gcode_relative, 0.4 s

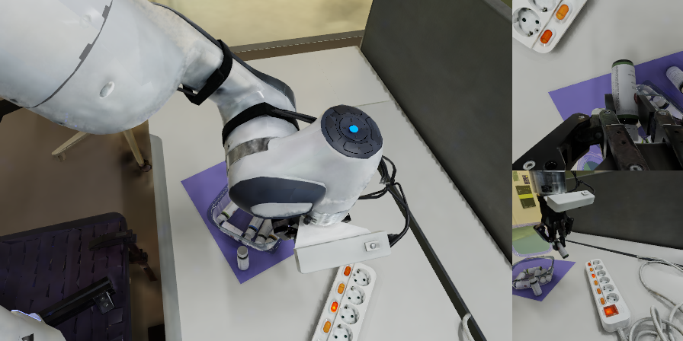R 524 78 162, 1 16 -99, -100 4 0, 24. Camera 358 -225 779, 15 60 -78, 97 -24 0

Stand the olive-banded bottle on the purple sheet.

G91 G1 X26.9 Y30.3 Z-10.6 A11.2 B-0.3 C-0.2 S0.4
